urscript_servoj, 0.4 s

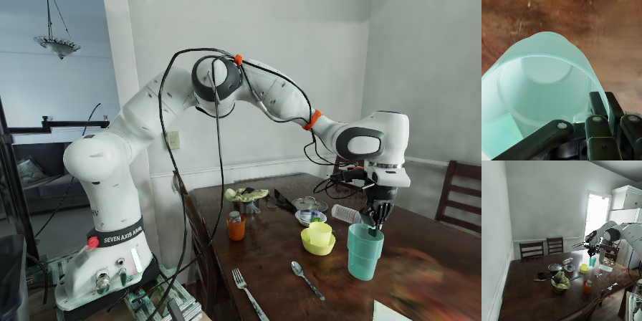R joints -29 48 -21 -78 21 123 55, 528 -513 143, 1 1 -100, 95 -32 0, 6. Camera -115 -600 485, 70 69 -21, 70 -72 -3
servoj([-0.4996, 0.8444, -0.3743, -1.3652, 0.3650, 2.1488, 0.9542])
rq_move(237)

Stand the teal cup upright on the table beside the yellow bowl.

servoj([-0.4523, 0.7892, -0.3952, -1.4463, 0.3494, 2.1679, 1.0230])
rq_move(255)
